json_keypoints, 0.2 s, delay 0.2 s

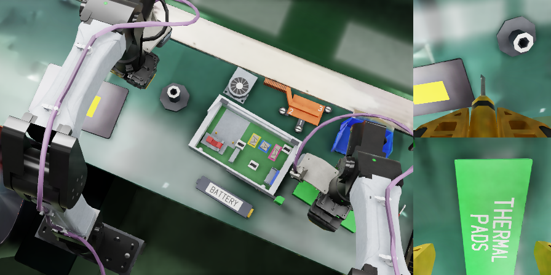R 265 -187 56, -5 3 -100, 98 -17 -6, 78. L 322 256 145, 0 -1 -100, -14 -99 0, 19. Camera 57 -7 1064, 22 9 -97, 39 -92 0
{"right": {"points": [270.7, -191.2, 176.2, 216.3, -179.0, 59.1, 312.9, -195.3, 53.7]}, "left": {"points": [322.4, 256.8, 264.8, 319.7, 237.1, 144.9, 325.2, 275.2, 144.7]}}

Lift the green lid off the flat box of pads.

{"right": {"points": [271.3, -194.6, 179.1, 222.0, -185.6, 59.4, 319.6, -203.0, 58.9]}, "left": {"points": [322.2, 256.7, 264.8, 320.5, 243.7, 144.8, 324.0, 268.5, 144.7]}}
